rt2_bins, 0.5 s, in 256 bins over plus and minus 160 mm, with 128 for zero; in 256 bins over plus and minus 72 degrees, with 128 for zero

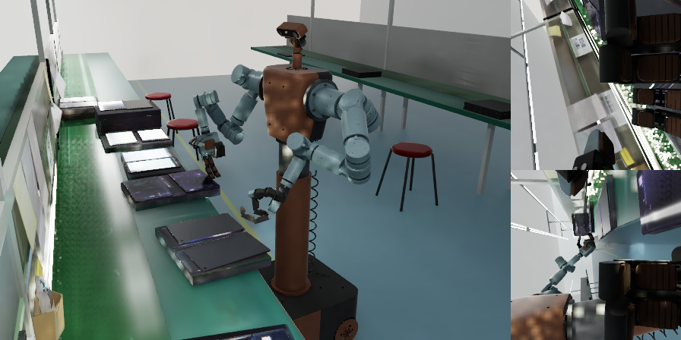R 276 -277 155, 22 95 24, 48 -32 82, 144, tips -79 -43 124, -126 -204 91, -99 -215 89, -14 -82 62, 5 -92 52. L 423 313 179, 73 -54 42, 35 -24 -91, 42, tips -74 77 106, -78 129 113, -55 141 112, -12 83 63, 8 91 52. Base. Camera 1194 1657 858, -48 -81 -34, -86 52 0

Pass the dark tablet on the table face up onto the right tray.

0 136 124 138 128 129 127 1 128 128 128 128 127 127 128 128 128 128 128 128 128 128 128 128 128 128 128 128 128 180 128 128 128 128 128 128 128 128 128 128 128 128 128 128 128 128 128 128
